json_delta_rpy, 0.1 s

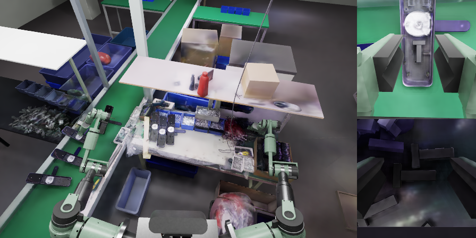R 789 -618 21, 44 -23 -87, -46 -89 0, 58. L 648 686 152, 17 55 -82, 96 -28 0, 28. Camera -108 5 1244, 63 0 -77, 2 -100 2

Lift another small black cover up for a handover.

{"right": {"position": {"x": -0.3, "y": 0.3, "z": -1.0}, "grip": 0.79}, "left": {"grip": 0.40}}
